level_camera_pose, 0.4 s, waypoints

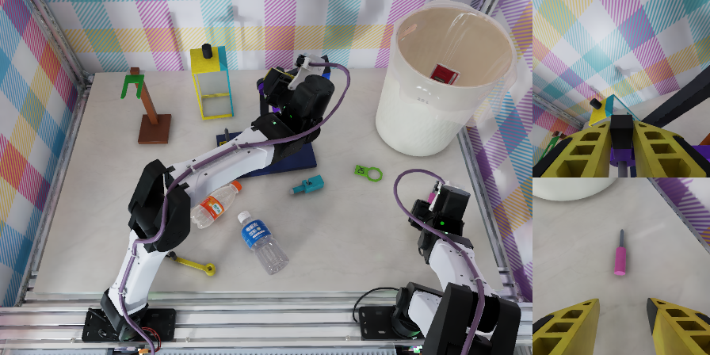R 395 902 420, 28 72 63, 91 1 -42, 43. L 20 653 639, -26 16 95, 81 57 13, 18. Camera 948, -1 87 50, 100 1 0
R599725355528572563591501458043 L505663410474516595581557513018

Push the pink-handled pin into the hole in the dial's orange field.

R599724356530571564591500458044 L505663410474515595581557513000
